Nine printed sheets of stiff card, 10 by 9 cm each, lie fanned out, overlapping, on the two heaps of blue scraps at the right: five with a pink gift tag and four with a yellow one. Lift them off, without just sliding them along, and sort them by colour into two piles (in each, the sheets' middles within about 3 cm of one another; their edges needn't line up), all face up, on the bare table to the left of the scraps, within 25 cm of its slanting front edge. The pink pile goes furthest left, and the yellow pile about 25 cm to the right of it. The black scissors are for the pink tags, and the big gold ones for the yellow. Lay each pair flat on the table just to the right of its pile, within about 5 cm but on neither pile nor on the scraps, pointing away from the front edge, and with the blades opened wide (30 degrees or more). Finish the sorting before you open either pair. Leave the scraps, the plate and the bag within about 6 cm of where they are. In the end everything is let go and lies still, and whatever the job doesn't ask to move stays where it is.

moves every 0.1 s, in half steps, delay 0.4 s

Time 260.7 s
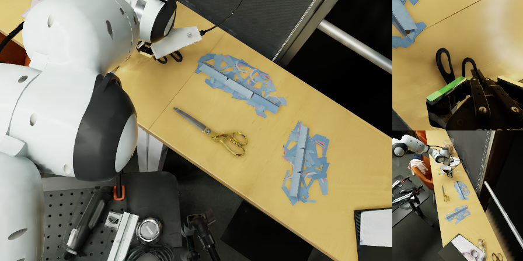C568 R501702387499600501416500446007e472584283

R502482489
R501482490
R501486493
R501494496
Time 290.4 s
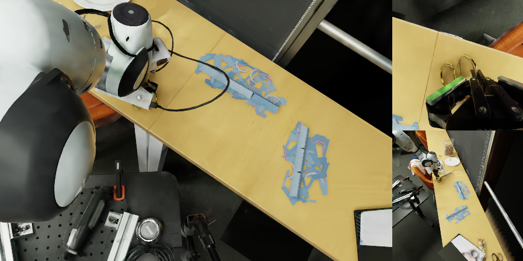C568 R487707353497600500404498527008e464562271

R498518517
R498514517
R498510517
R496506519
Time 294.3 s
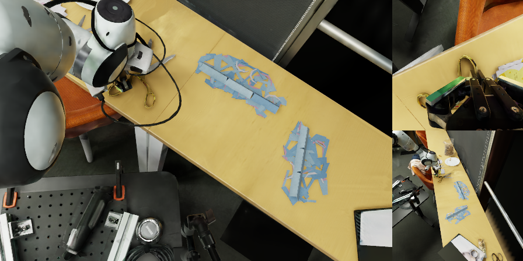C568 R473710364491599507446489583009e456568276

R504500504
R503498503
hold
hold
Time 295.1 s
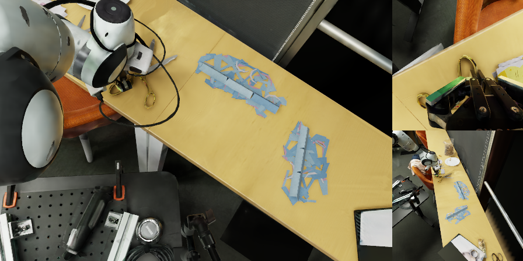C568 R474711365493599508448489585009e455568276

R500492500500500500514
R500492500500500500514
R500492500500500500505
R500492497
R500492497
R500494497
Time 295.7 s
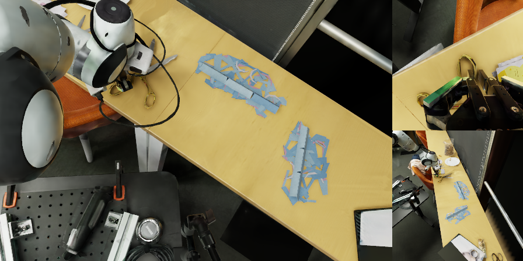C568 R474711365493599508448489585023e455568276

R499494499
R499494499
R497494497
R498494496
R498482496
R498468496
R498458493
R498452490
R498446484
R498444482
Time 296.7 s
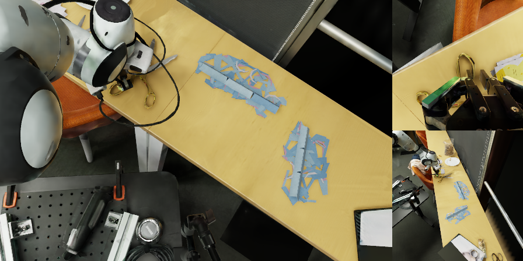C568 R474709366493599509449489585023e455568276

R499436480496498499506
R499428480496498499506
R498422479496498499506
R498418479
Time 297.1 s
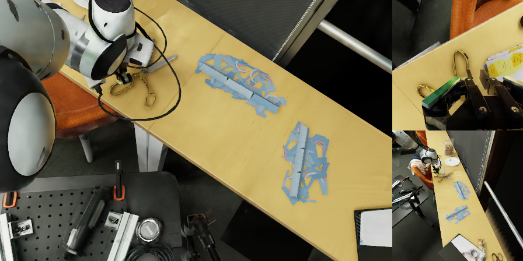C568 R474702368493599510449488585023e454564273

R499416477
R501418479
R501442479
R499468480
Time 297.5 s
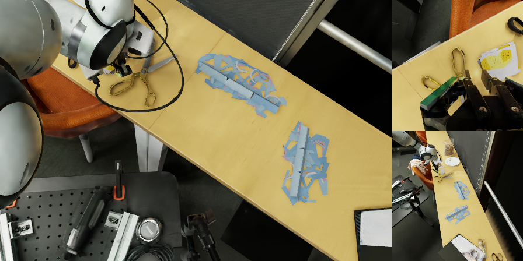C568 R474691368493599510449488585029e454559268

R501492482
R502504483
R502508486
R501504490
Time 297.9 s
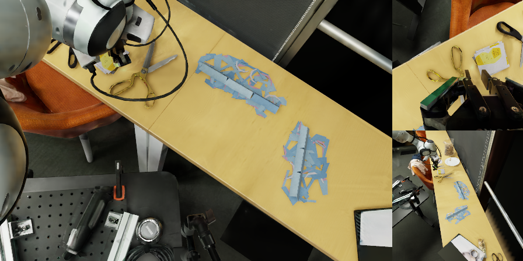C568 R474681367493599510449488585029e454554264

R500500494
hold
hold
hold
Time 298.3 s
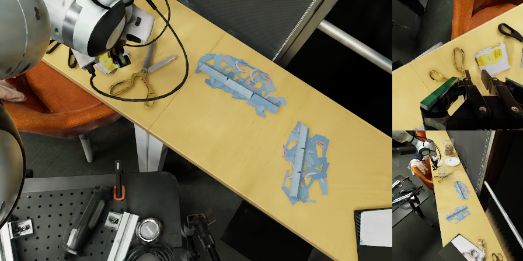C568 R474681365493599508448489585029e454553262

hold
hold
hold
hold
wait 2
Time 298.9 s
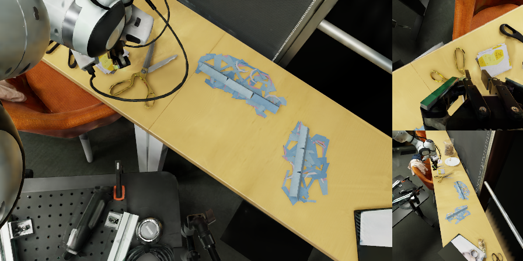C568 R474681365493599508448490585029e454553262

hold
hold
hold
hold
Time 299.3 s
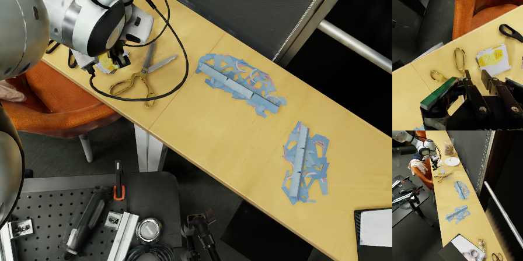C568 R474680365493599508448490585029e454553262

hold
hold
hold
hold
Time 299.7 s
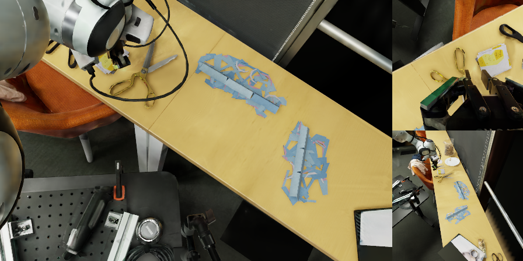C568 R474680365493599508448490585029e454553262

hold
hold
hold
hold
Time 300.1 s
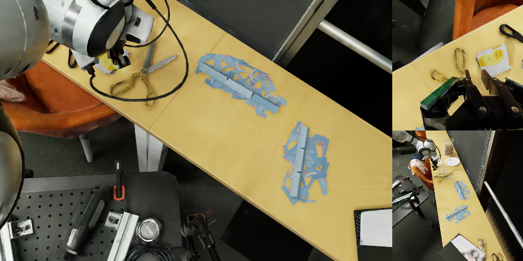C568 R474680365493599508448490585029e454553262

done
